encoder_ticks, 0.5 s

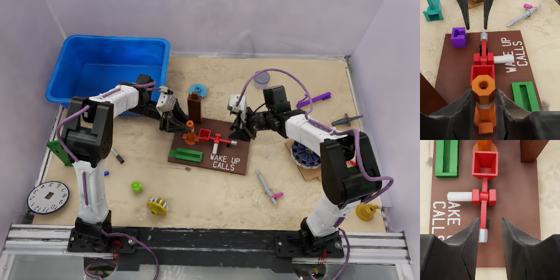R joints 19 98 58 -10 -49 -44, 338 -74 100, 15 84 -52, 99 -17 2, 25. L joints -12 121 82 -46 81 86, 351 64 106, -21 -97 -16, -98 21 -1, 22. Camera -158 -1 963, 47 0 -88, 2 -100 2
2259,3162,2707,1930,1495,1546,25,1910,3430,2982,1525,2968,3031,22

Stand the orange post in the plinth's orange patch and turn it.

2259,3162,2707,1930,1495,1546,25,1910,3431,2988,1515,2964,3032,43
